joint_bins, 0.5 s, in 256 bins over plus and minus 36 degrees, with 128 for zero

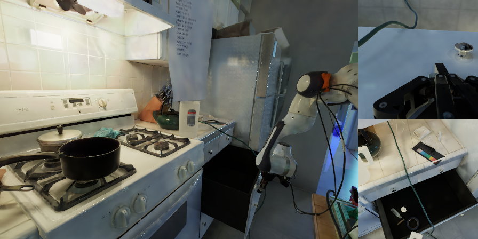R joints -60 58 11 -122 9 194 -65, 358 -404 -287, 22 -13 -97, -2 99 -14, 0. Camera 262 658 328, 54 -81 -21, -83 -56 5

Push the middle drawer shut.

151 155 137 188 129 113 141 0
